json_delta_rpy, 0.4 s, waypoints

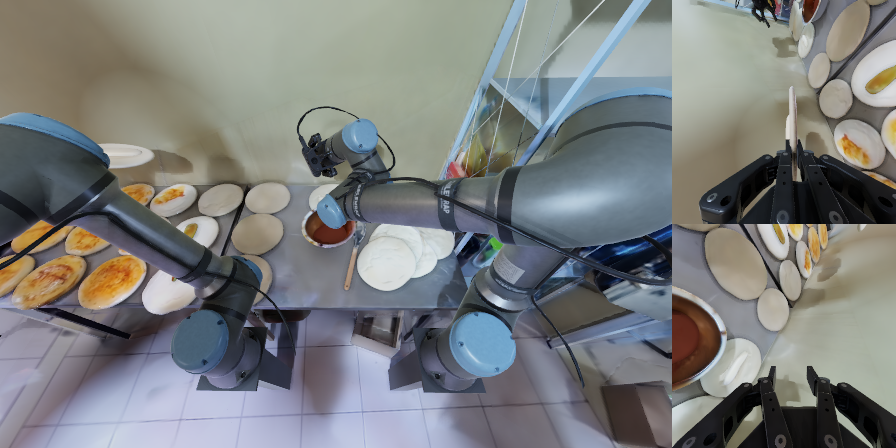R 555 88 287, 60 47 -65, 50 42 76, 50. L 448 773 371, 77 -54 -34, -28 19 -94, 10. Camera -111 1 771, 62 1 -78, 1 -100 -1

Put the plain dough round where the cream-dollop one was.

{"right": {"position": {"x": -11.6, "y": -138.1, "z": 83.8}, "rotation": {"roll": 2.0, "pitch": -2.2, "yaw": -7.5}}, "left": {"grip": 0.00}}
